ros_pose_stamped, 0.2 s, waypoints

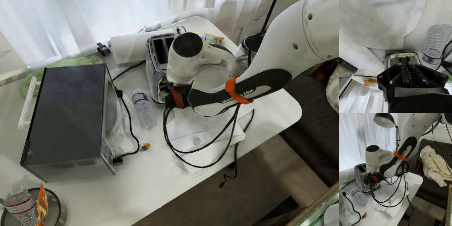R 657 201 95, 28 -11 -95, 38 92 0, 0. Camera 236 495 768, 45 -29 -85, -52 -85 1
pose: {position: {x: 0.6571, y: 0.2011, z: 0.0946}, orientation: {x: 0.192, y: 0.969, z: -0.028, w: 0.152}}
gripper: {position: 0.0000}

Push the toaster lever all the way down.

pose: {position: {x: 0.6630, y: 0.2021, z: 0.0860}, orientation: {x: 0.193, y: 0.969, z: -0.031, w: 0.151}}
